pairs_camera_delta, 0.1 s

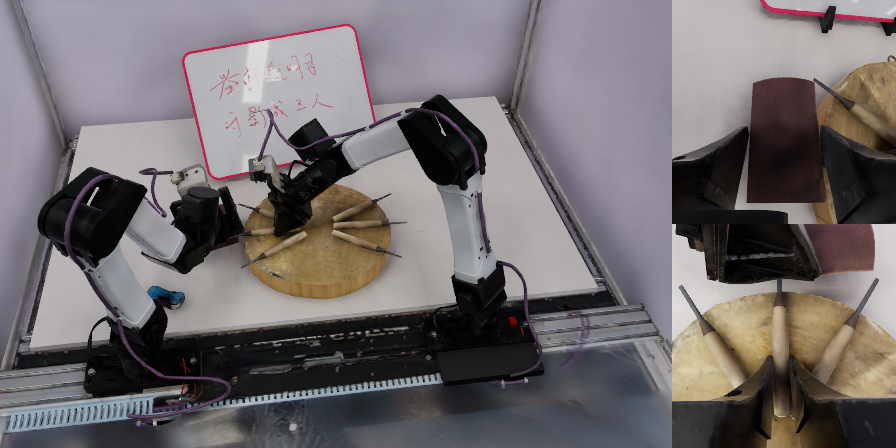R -122 6 1408, -76 54 37, -13 -67 73, 15. L -240 -3 1415, -1 -37 93, 95 -30 -11, 66. Camera 1041, 0 -72 -69

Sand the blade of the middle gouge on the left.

R: position x=+15 y=+25 z=+8 rotation rx=-2.9 ry=+3.3 rz=-3.1 grip=-15 | L: position x=+5 y=-9 z=+3 rotation rx=+1.8 ry=+0.6 rz=+1.1 grip=-20
